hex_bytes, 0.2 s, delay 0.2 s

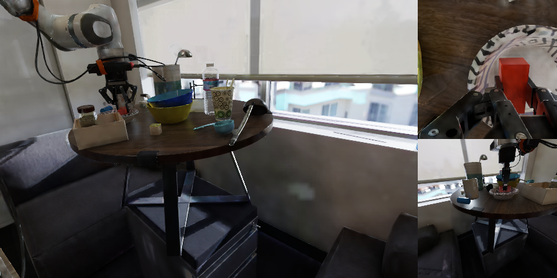R -336 180 834, 2 100 -1, -98 2 -18, 30. Camera 228, -2 35 94, 100 6 0

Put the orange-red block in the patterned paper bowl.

8008027F48058127F9FEB
